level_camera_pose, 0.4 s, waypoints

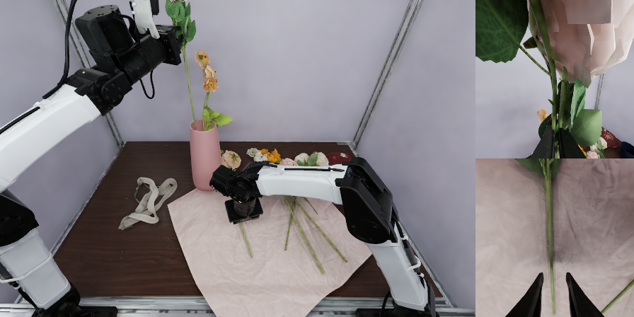R 18 615 437, -3 96 29, 96 -5 27, 34. L -135 110 599, 47 -22 85, 88 -1 -48, 4. Camera 667, 0 64 77, 100 -1 0
R505654359497596529596495527034 L466527400547478585588499452004

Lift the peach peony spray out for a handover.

R502661362493595531596499527034 L467538400547470583587499450000
